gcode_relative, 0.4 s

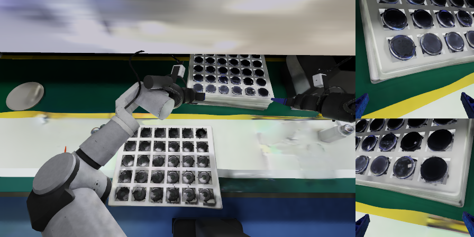R 522 -251 182, 65 42 -63, 20 -90 -38, 103. L 549 131 181, 58 -51 -64, -34 -86 38, 103. Camera 152 199 740, 44 -1 -90, 0 -100 1

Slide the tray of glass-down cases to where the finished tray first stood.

T1 G91 G1 X-36.8 Y37.7 Z0.8 A-0.8 B3.5 C2.0 S103.3
T2 G91 G1 X-39.5 Y36.6 Z0.0 A1.2 B3.4 C-1.3 S103.4
